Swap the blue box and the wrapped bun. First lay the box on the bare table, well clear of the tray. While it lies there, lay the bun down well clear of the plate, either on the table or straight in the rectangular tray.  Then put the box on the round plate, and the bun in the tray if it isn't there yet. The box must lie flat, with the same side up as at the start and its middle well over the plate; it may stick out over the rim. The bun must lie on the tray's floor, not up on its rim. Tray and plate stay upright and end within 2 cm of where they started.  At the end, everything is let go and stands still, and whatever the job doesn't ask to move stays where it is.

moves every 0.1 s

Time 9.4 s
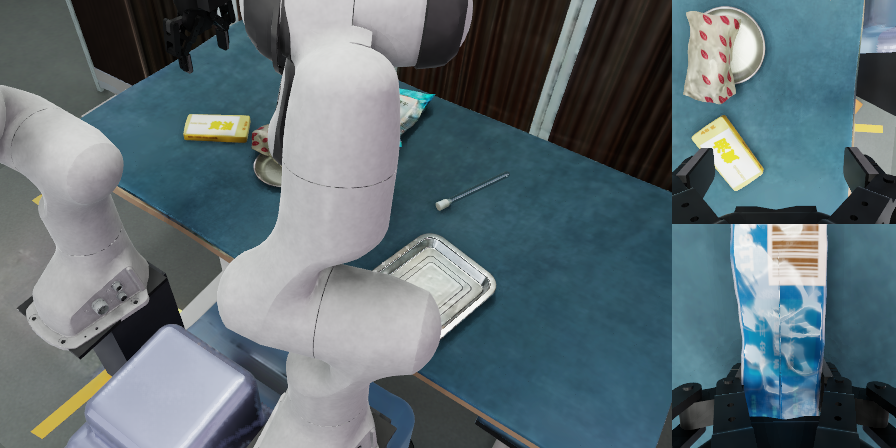C549 R507723454500600499544499410038e509573381 L445654480499600499443499418085e378570383

R501503501
hold
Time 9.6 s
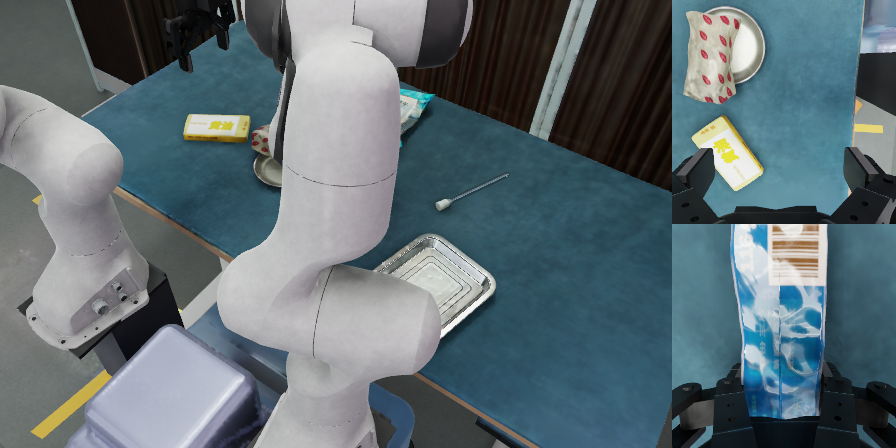C549 R507723454500600499544499410038e509573382 L445654480499600499443499418085e378570383

hold
hold
R501500500501500500540
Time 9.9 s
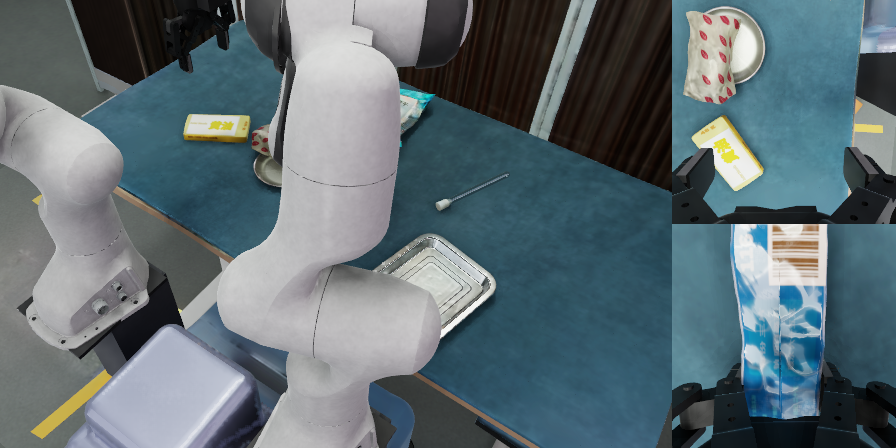C549 R507723454500600500544500410038e509573382 L445654480499600499443499418085e378570383

R501500500501500500540
R501500499500500500540
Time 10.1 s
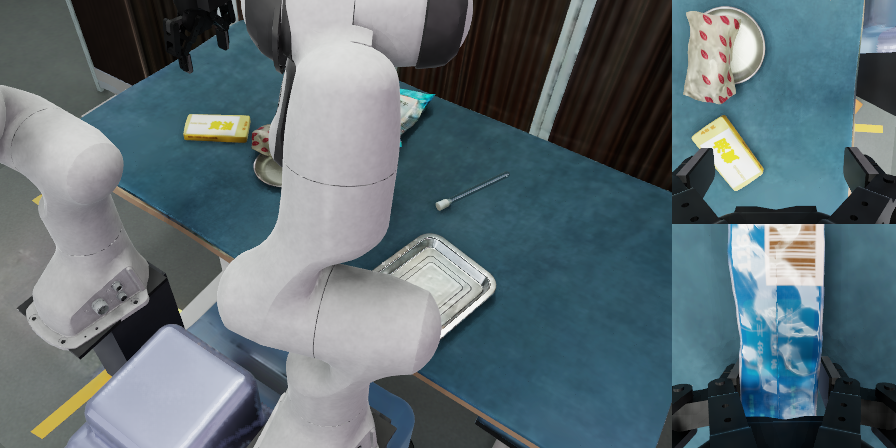C549 R507723455500600500544500410050e509573382 L445654480499600499443499418085e378570383

R500500499500500500539
R500486500500500500530
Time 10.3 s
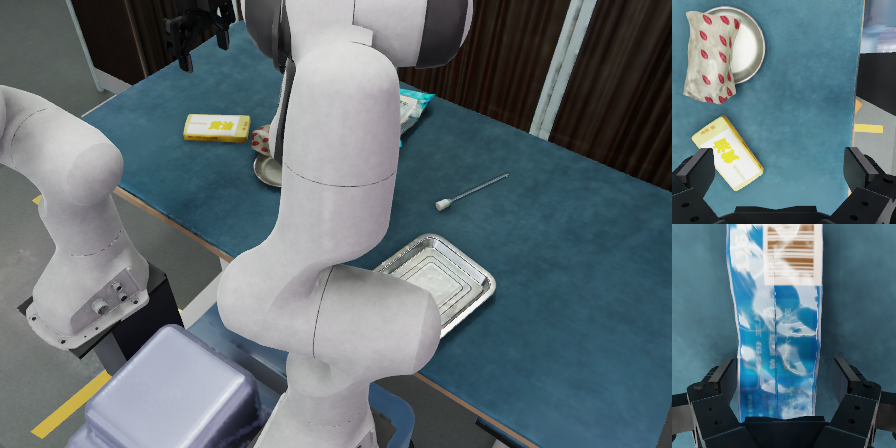C549 R508723455500600500544500410068e509572381 L445654480499600499443499418085e378570383

R500474500500500500521
R504456495499500500512
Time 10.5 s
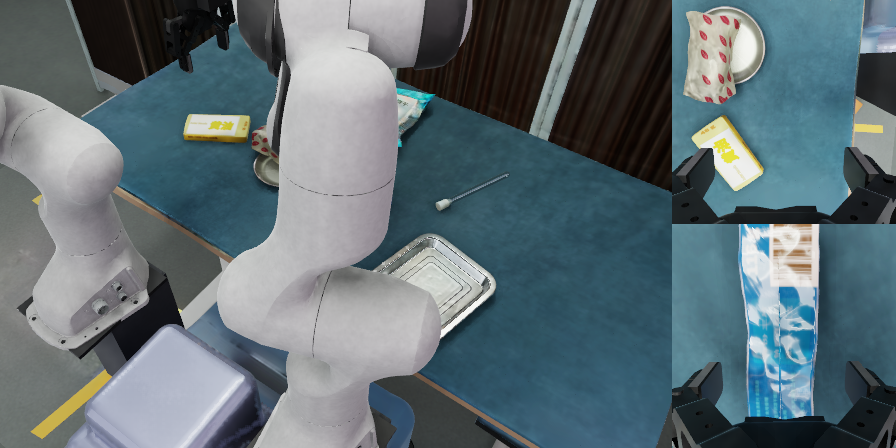C549 R508716455500600500544500410083e507569375 L445654480499600499443499418085e378570383

R507450491
R519455481
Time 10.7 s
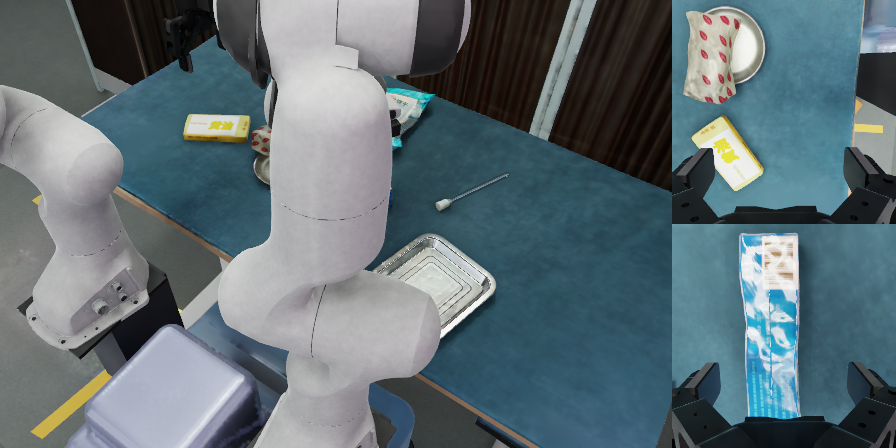C549 R510705453501600500544500410085e505566365 L445654480499600499443499418085e378570383

R528463474
R535471468
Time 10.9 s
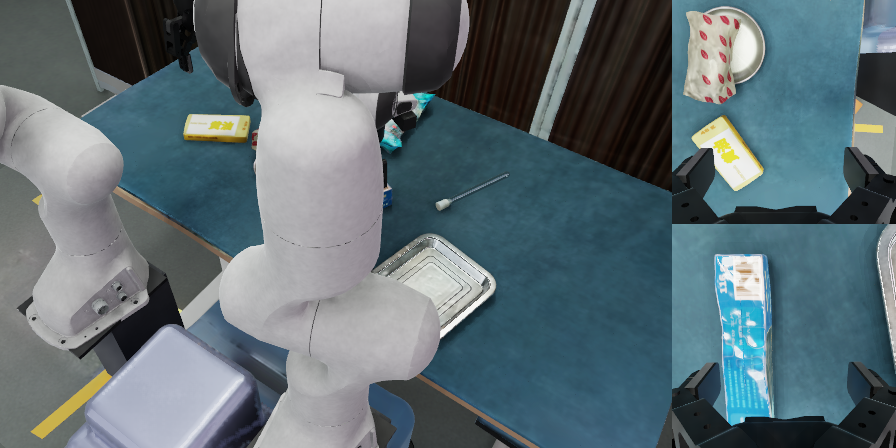C549 R517698447501600500544499410085e503563355 L445654480499600499443499418085e378570383

R535471469
R533470469
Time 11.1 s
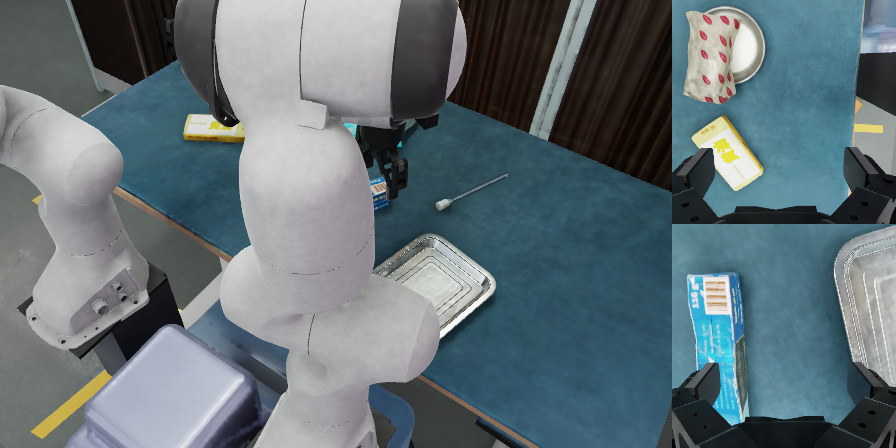C549 R525691440501600500544500410085e500562346 L445654480499600499443499418085e378570383

R533470469
R534470468
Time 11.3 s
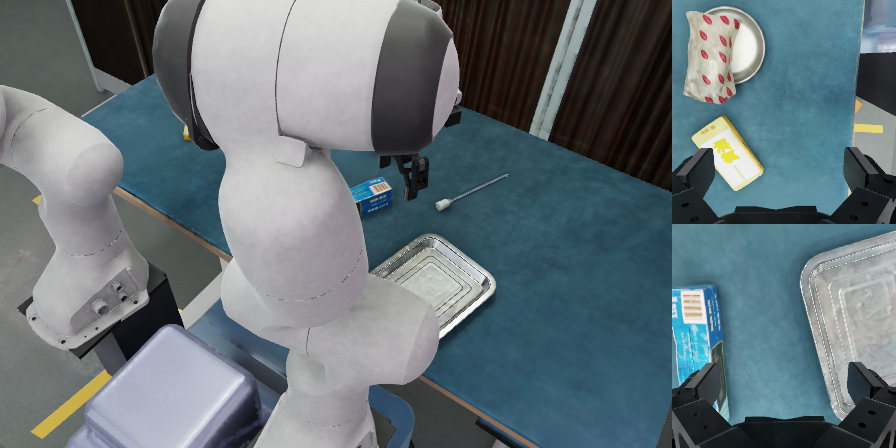C549 R532685434500600500544500410085e498562337 L445654480499600499443499418085e378570383

R534470469
R535471469
